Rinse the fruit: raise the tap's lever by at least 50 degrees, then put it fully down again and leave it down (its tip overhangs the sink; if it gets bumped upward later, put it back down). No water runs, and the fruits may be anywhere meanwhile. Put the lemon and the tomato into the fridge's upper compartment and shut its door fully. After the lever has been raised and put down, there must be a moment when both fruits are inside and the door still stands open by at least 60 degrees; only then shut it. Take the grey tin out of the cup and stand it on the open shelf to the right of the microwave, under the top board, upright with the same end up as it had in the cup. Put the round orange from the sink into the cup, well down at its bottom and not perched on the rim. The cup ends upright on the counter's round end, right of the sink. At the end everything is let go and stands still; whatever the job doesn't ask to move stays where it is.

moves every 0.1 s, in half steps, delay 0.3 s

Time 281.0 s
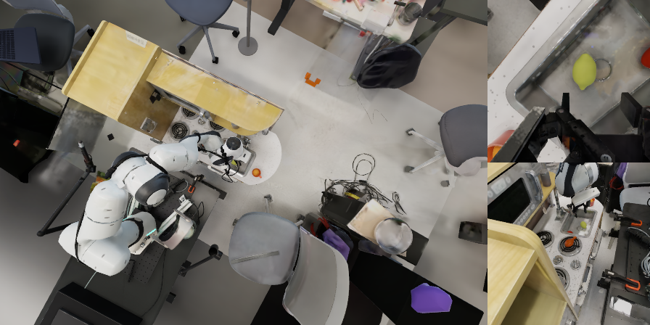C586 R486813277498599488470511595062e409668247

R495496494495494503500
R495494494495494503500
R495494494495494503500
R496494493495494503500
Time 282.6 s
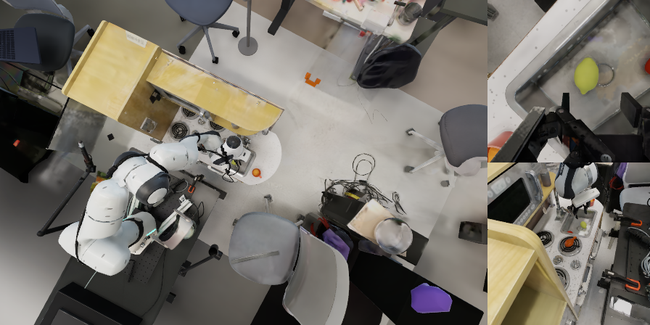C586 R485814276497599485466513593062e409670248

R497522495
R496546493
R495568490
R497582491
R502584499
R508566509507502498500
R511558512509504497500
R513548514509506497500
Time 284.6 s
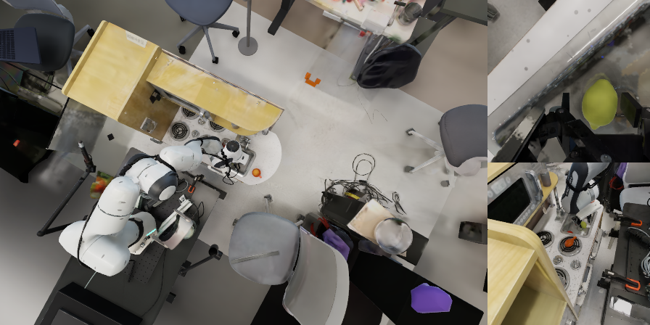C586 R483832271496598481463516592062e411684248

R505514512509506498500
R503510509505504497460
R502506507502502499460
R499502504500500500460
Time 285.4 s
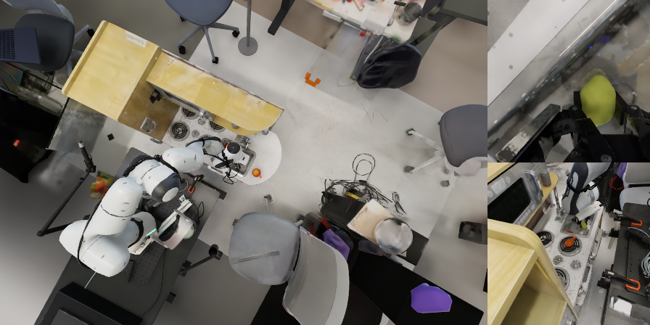C586 R484834274497599486467512593037e413686247

R499500498500500500463
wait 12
R499472502
R500444506
R500398513
R499358518
R476332518505496504490
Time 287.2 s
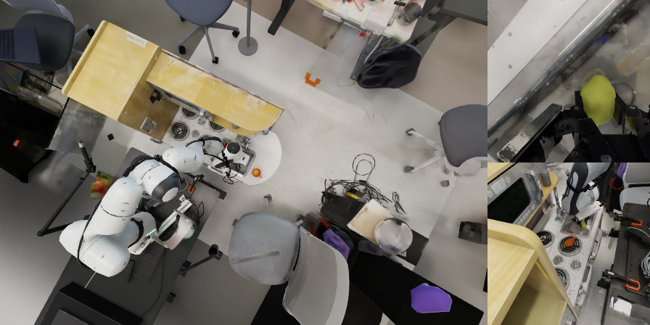C586 R485834274497599486467512594036e412683247

R450322514510494509490
R445364503507494511490
R413382499519494514490
R383394501530492517490
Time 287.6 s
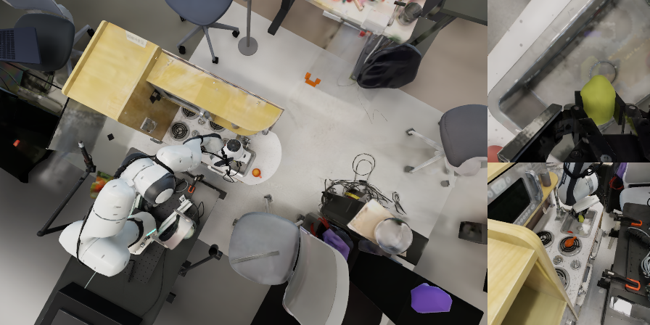C586 R486816278499600491467508594036e411671247

R361396505540490520490
R353390504544490519490
R394406498533492514490
R412414495528494512490e500402416
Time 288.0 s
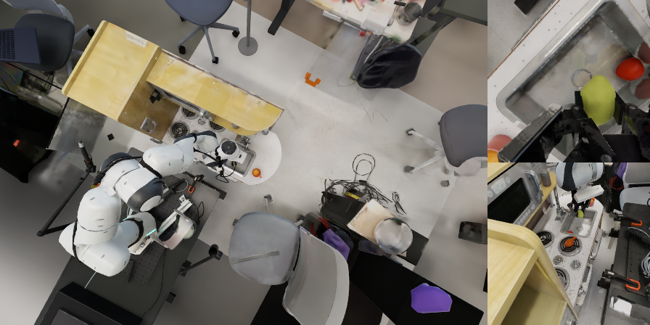C586 R474803281492600503465494594036e408653242

R419424499524494509490
R415430504526496510490
R432444503521496508490
R432444505521496508490
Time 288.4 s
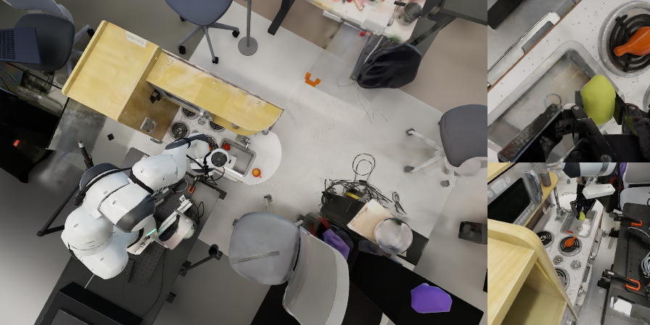C586 R458792282484597519465476590036e408639232

R431442509522498511490
R421438512524498511490
R439446507518498510490
R439446509518498510490
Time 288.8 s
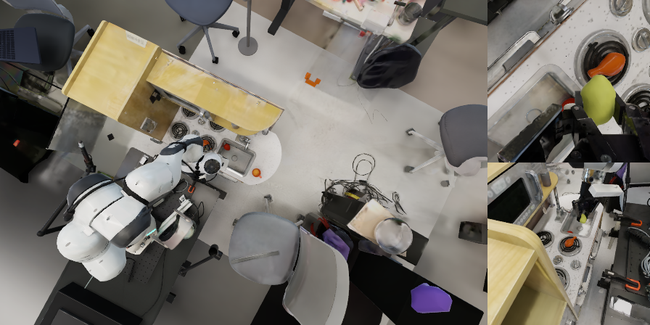C586 R447787284479593529466465587036e408632224

R431444513519498512490
R420440518521498514490
R435446514519498514490
R435444516519500514490
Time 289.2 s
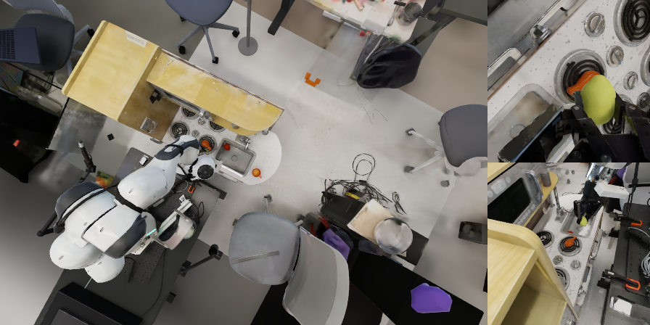C586 R436781285475589537468456584036e407628220

R430442519518500516490
R418440522520500518490
R436448519518500516490
R435446516516500515490
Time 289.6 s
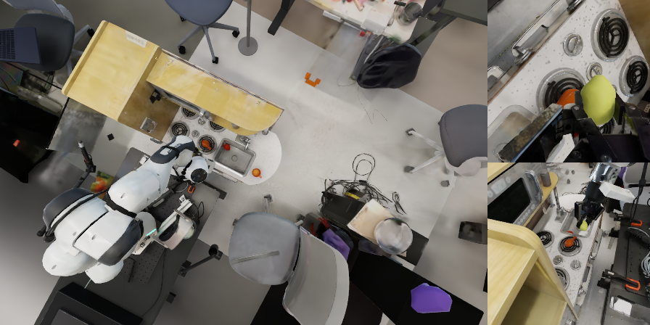C586 R425776288469585544472448581036e404624217

R431444515518500516490
R420440518520500518490
R437446515516500515490
R436444512514500515490
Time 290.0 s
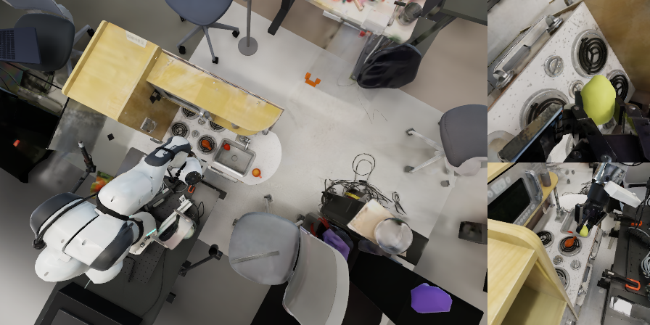C586 R414772290463579549477441578036e401621214

R431442513514500515490
R419438514516500517490
R436444512514500515490
R435444508514500515490
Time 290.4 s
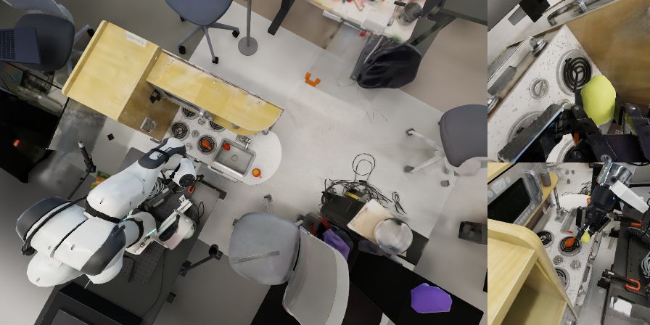C586 R403767291458574553482436575036e397618213

R431442507514500515490
R421438508514500517490
R437446508511500514490
R436444506511500514490
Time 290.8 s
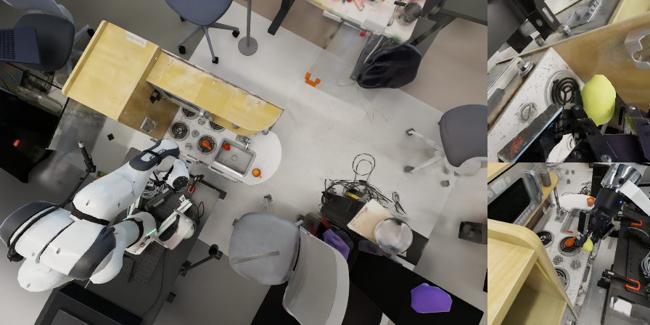C586 R391763291453568555487432572036e392615211

R429442506510500515490
R417438505509500519490
R434446505508500515490
R431446509506502516490
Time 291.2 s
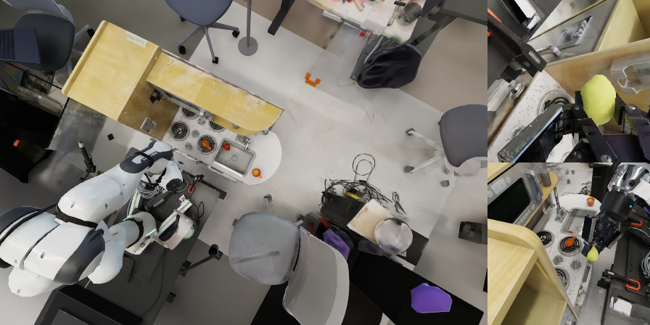C586 R381758290448564557491430570036e387612210

R423444513505504518490
R410442515506504521490
R425448513505502518490
R425450520506504521490
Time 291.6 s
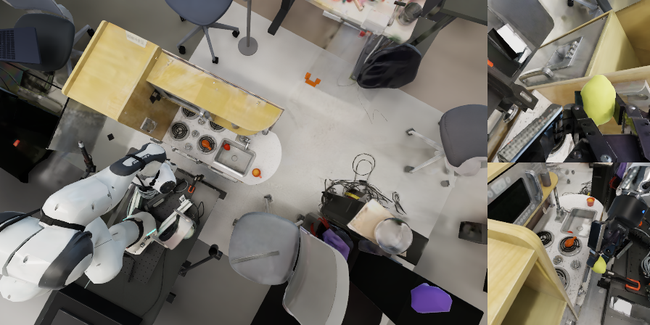C586 R370754289444559558496428569036e382610208

R423452529508506523490
R412452537509508528490
R425458534506506523490
R426464545507506525490
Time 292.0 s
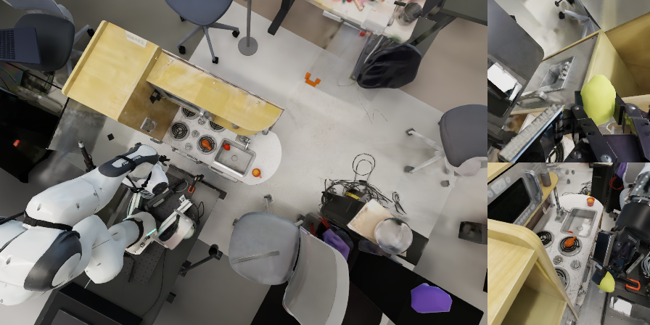C586 R358751290440553560503427568036e377609208

R425466557508508529490
R418470567510512536490
R434476562509510532490
R439484574511510533490
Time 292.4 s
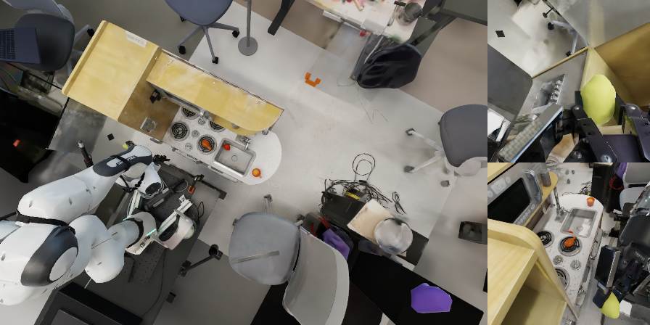C586 R349748292437547562511427567036e375609209

R440490589513512535490
R437494600514514537490
R437504608513516539490
R441510614511518541490
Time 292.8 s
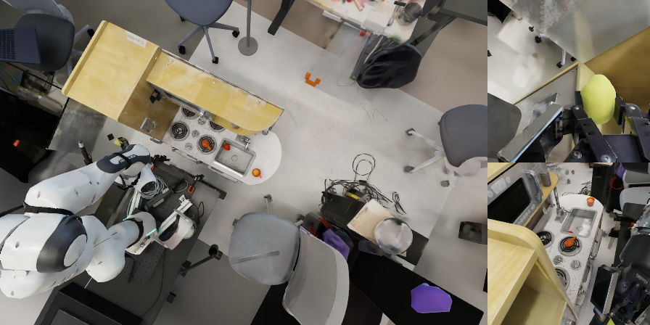C586 R338747298435537567526428565036e380612215

R449514614509518540490
R459522617503524540490
R467528619496528541490
R478526602497526532490
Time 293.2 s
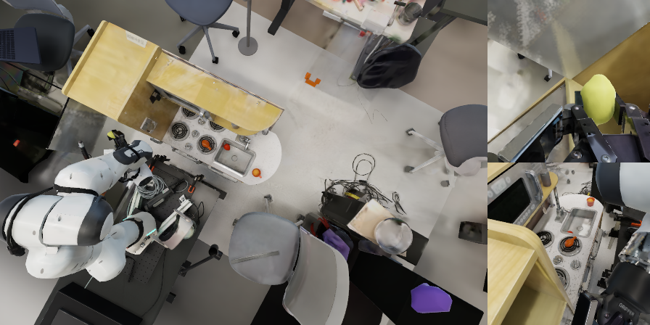C586 R328748309434524572542432561036e390621225

R485528600490528533490
R491528600486532533490
R497530601482536534490
R498530599479538536490
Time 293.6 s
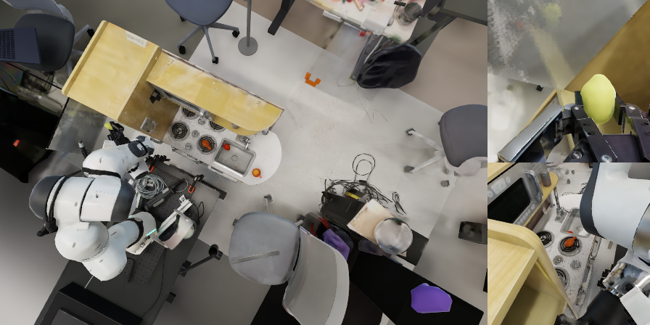C586 R322752321440517578559443558036e396632235

R502530592477540535490
R506530587475542534490
R512530579478544533490
R516528574480542532490
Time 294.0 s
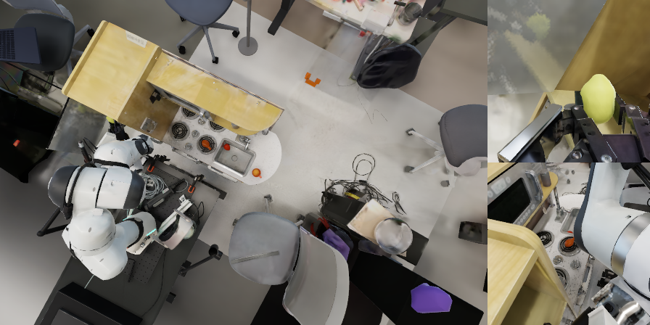C586 R322756332453519586576459550036e398640241

R514520558487530523490e519552520
R515520555492524519490e524554518
R520520552496520513490
R525520549497518512490
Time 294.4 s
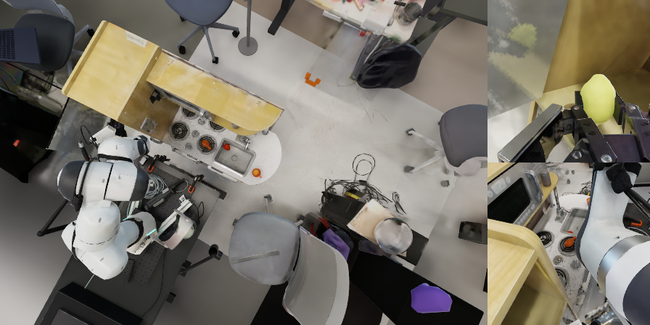C586 R322760339467524591589475538036e398646245

R524518545500514508490
R521514542500512506490e532552505
R522514540501510504490e534552504
R522514540501510502490
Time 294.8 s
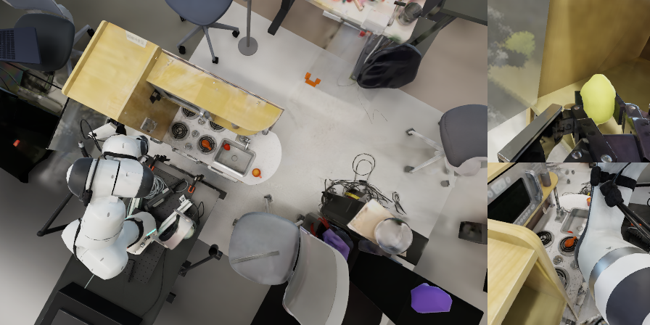C586 R323763342472525593592481533036e400651247

R524518538501508502490
R521516535501508502490
R518510530502506501490e525542501
R517506528e523534499
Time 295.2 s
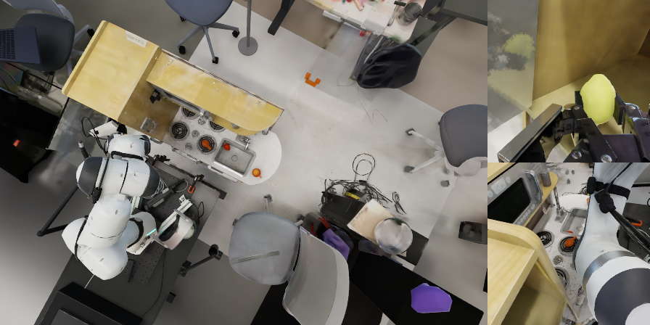C586 R323765345473525593593482532036e403655247

R518502524
R518502522
R518502522
R517502522
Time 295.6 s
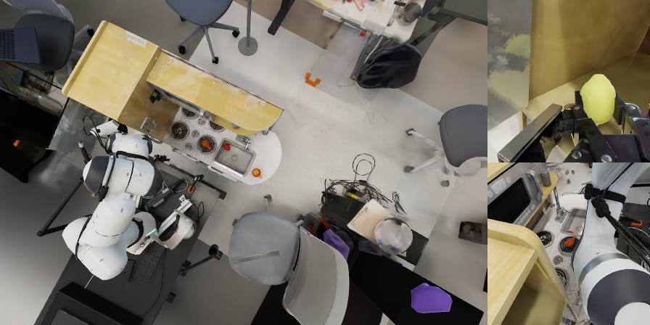C586 R323766346474525593593483531036e404658247

R513502519
R509502511
R503502505
hold
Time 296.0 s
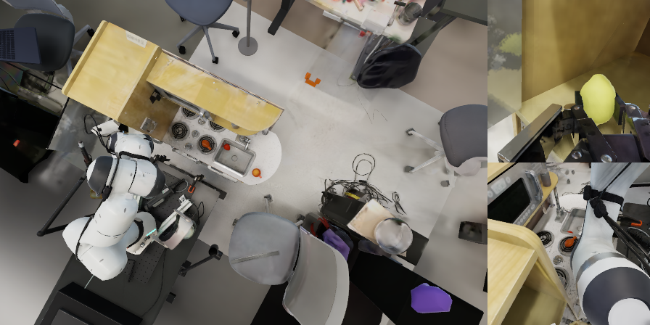C586 R325766348475525594594482529036e405660247

hold
R497496497
R499496498
R499496498
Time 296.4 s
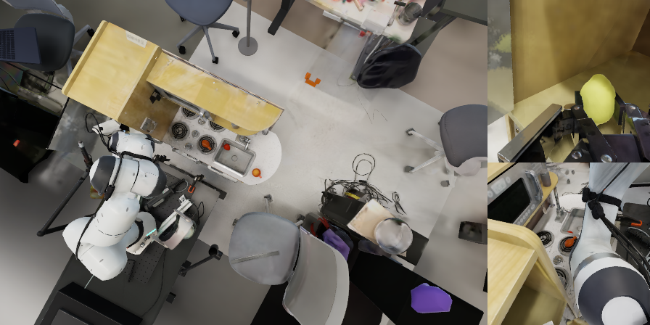C586 R326766349476525594594483528036e406661247

hold
hold
R501498498500500500524
R501498498500500500524
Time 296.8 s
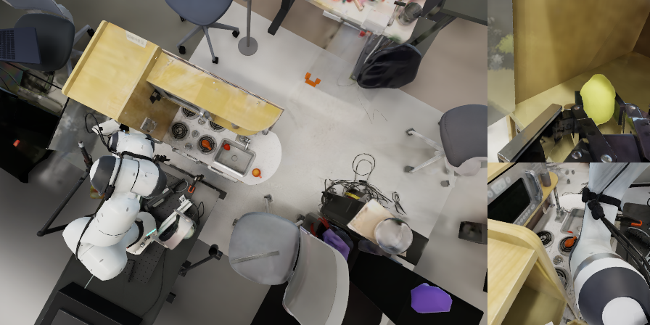C586 R325766349476524594594482529036e406661247

R501498498500500500524
R501498498500500500517
R501498498500500500508
hold
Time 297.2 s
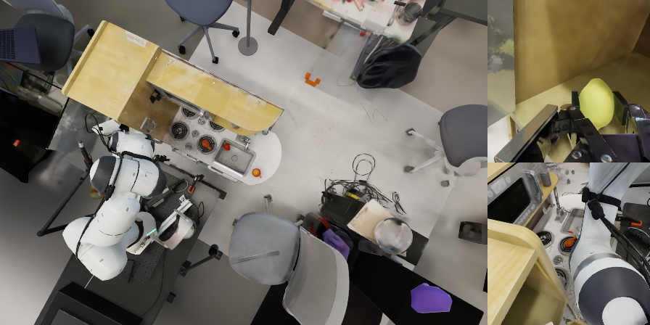C586 R325766349476524594594482529052e406661247

hold
hold
hold
hold
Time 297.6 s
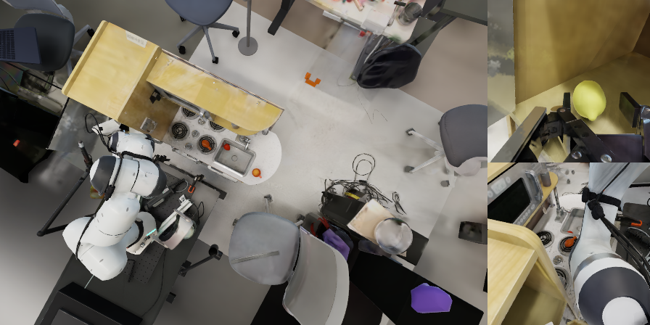C586 R325766349476524594594482529060e406661247

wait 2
R500474492500494500500
R498450485499488498500
R496442478505482489500
R497442474511480483500
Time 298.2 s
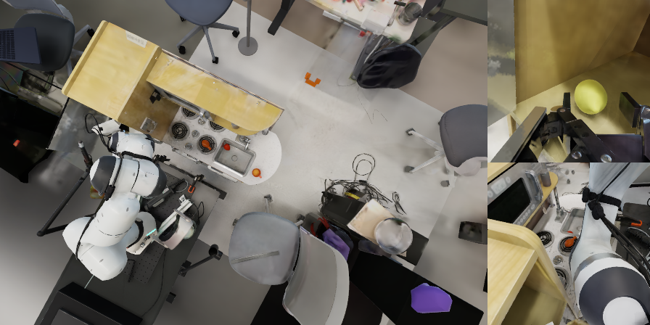C586 R325766349475524594594482529060e406659247

R496454472519480472500
R493464469525480466500
R495468469530482461500e493470488
R499470468535484458500e495474488
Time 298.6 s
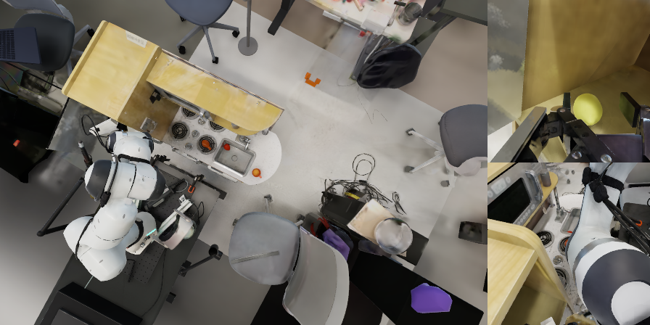C586 R324758346469522592590475536060e407654244

R506472464535486458500
R511472462535486458500
R514468458536486456500
R517462455538486457500
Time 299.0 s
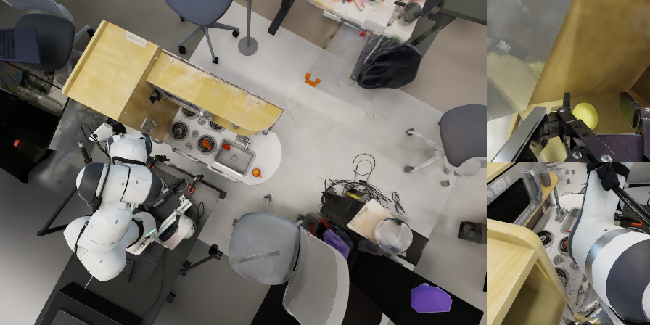C586 R323753341462515592579453540060e406649241

R522458448538486457500
R528456441538486457500
R537456432535486458500
R545454426533486458500
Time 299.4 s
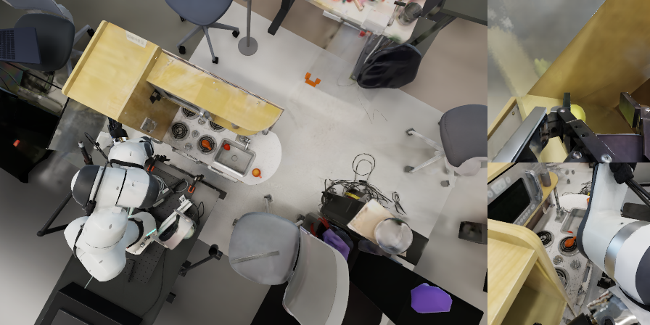C586 R324749334457507590563431536060e406644239

R539460439526490468500
R543462438523490471500
R546460434520488475500
R552460430520488475500
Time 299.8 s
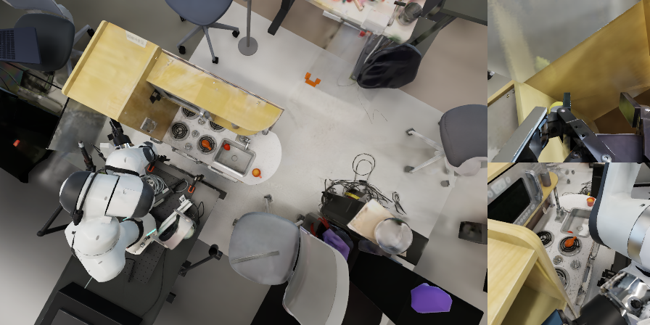C586 R329744324451503587546416529060e405637233

R545466447516492480500
R549466446514492481500
R551466442511490483500
R559466436511486483500
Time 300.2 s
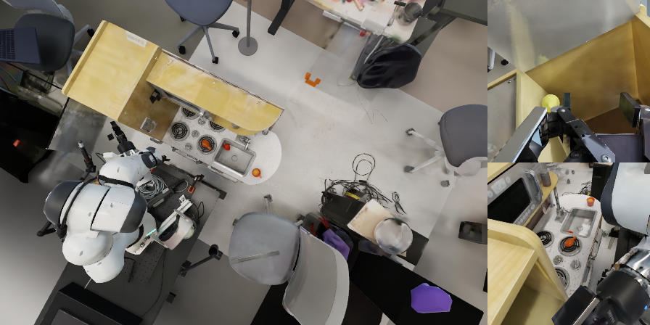C586 R335741314446503584535410525060e403629226

R552468451508490486500
R563474456506492487500
R568478460503490488500
R577482458502488486500
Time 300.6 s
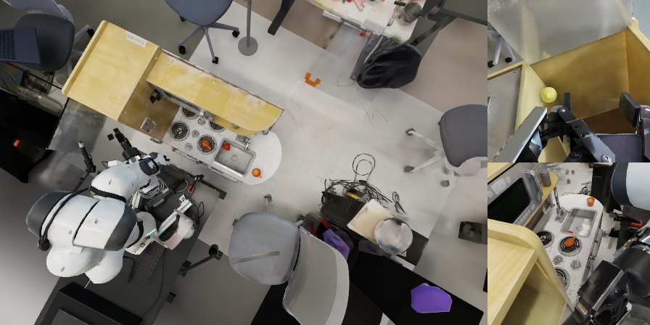C586 R342739305441505581525406524060e400623218

R565482471503492490500
R570492483499494489500
R574504491495494488500
R585514496491494487500
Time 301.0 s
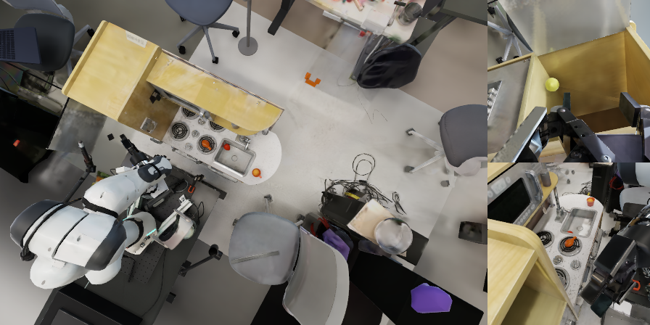C586 R351739297438510578517405525060e397618212

R574512505493496489500
R575520520491498489500
R576532531487498488500
R583540537485498487500
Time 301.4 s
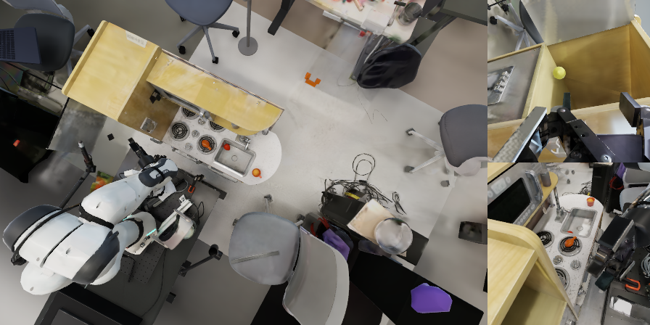C586 R361741294437517576510405529060e396616209

R566532536488500490500
R562540543488502492500
R560550551485502494500
R564560559483504493500
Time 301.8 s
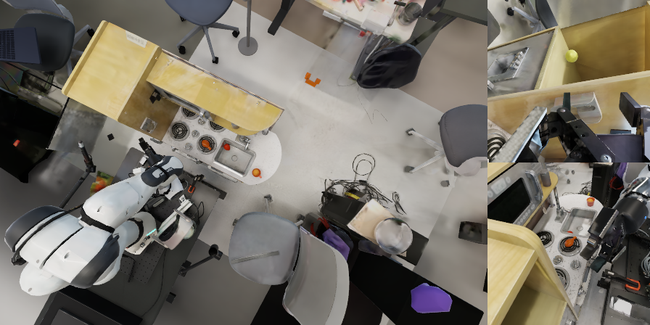C586 R372746295439527574504407537060e397616209

R553552555487502496500
R553556555487504496500
R556562556485504495500
R565568561483506493500
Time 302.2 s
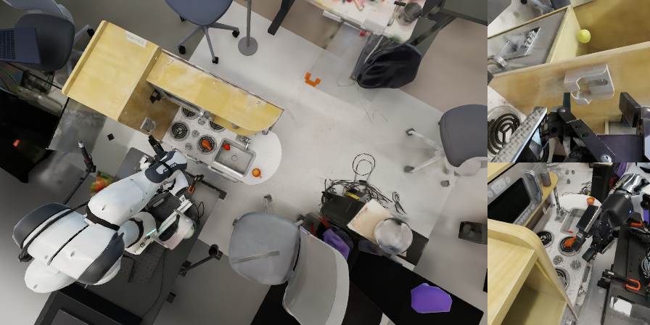C586 R381752300443536574501410544060e399618210

R553556555487504496500
R555558554485506495500
R562562552483508495500e523544549
R570568552479510494500
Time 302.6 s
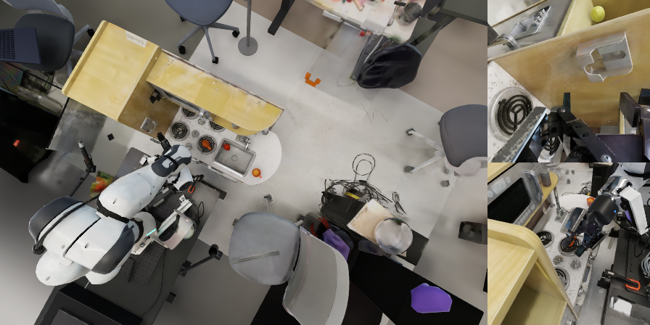C586 R389758305447543573499414551060e403622214

R555556546483506495500
R558558542482506497500
R566560538480510496500
R578566538476512495500
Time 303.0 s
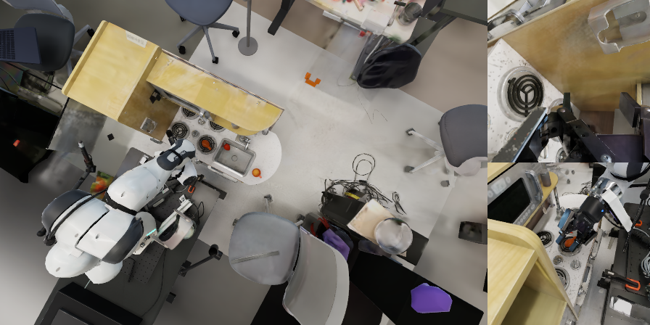C586 R399765309452552571500419559060e406626218

R563558533482510497500
R564556529482510499488
R570560523477512500488
R582562520475514499491
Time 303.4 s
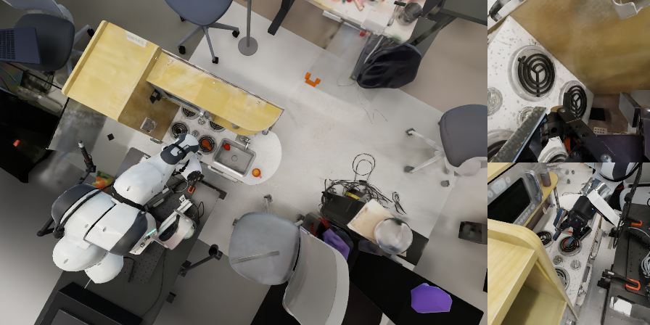C586 R409771311458560568502425567060e408629221

R565552519480512498500
R567550514480514498500
R572552505477514500500
R582552499475516501500
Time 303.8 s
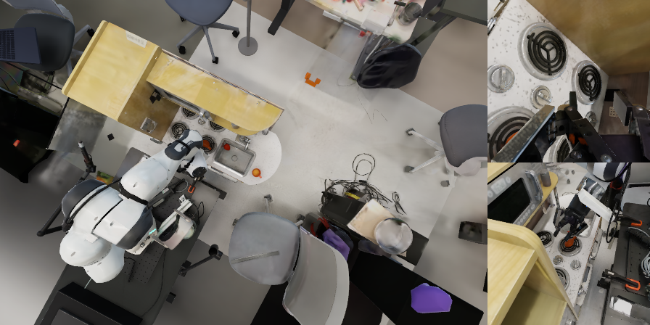C586 R420777311463567564506433574047e409633224

R566546503481514501500
R567544499481516501500
R569546491479518502500
R580546484477518501500
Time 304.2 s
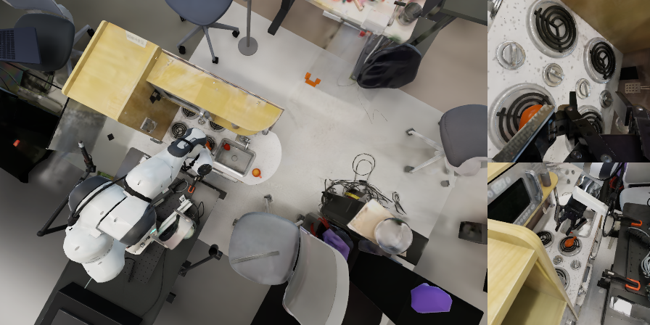C586 R430781309468573560513441580047e411635225

R563540492481514501500
R564544490483516501500
R567548484482520503500
R575554478480524503500
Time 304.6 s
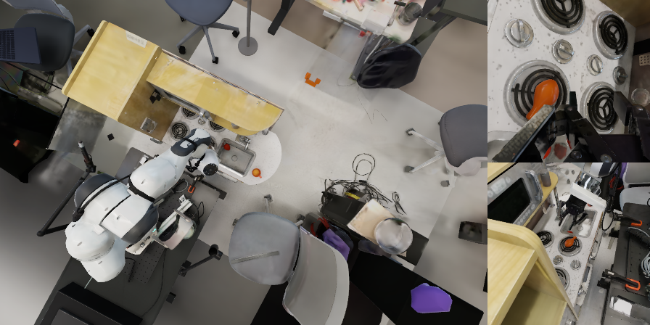C586 R441784304472578555522449583047e412637226

R560548487485518502500
R561552485485520502500
R564556481486522504500
R572562475484526506500
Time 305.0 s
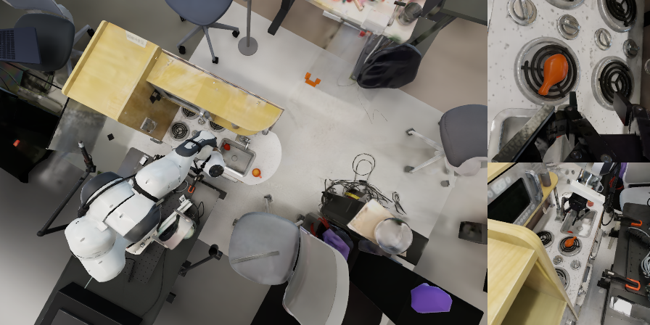C586 R451788299477582552533456584047e413640227

R554552487489520503500
R553558484491522503500
R552562480492526506500
R557564477494528507500
